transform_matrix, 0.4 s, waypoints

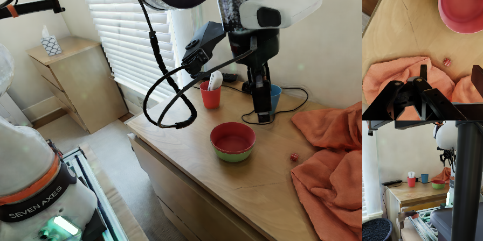R 417 -201 187, 12 -13 -98, 77 64 1, 58. Camera 115 -388 442, 40 68 -61, 78 -60 -16
matrix: -0.624 0.772 0.122 0.417 0.762 0.636 -0.125 -0.201 -0.174 0.015 -0.985 0.187; gripper: 0.058

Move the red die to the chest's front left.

matrix: -0.364 0.929 0.067 0.468 0.918 0.370 -0.144 -0.228 -0.158 0.009 -0.987 0.127; gripper: 0.048
